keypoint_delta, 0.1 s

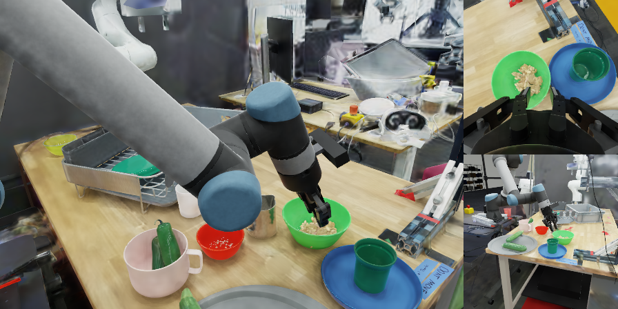R 154 397 546, 35 91 23, 29 12 -95, 36. Camera 521, -2 42 90, 100 5 0

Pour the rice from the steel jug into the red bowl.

R389503531508481527538474541
